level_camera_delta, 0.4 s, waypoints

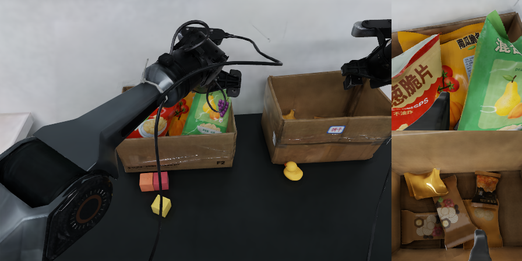R 361 416 506, -1 90 44, 100 1 0, 53. L 4 399 494, 4 76 65, 99 6 -13, 99. Camera 656, -3 74 67, 100 4 0

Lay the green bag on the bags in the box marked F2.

R500500500500500500501 L501470467499500500501
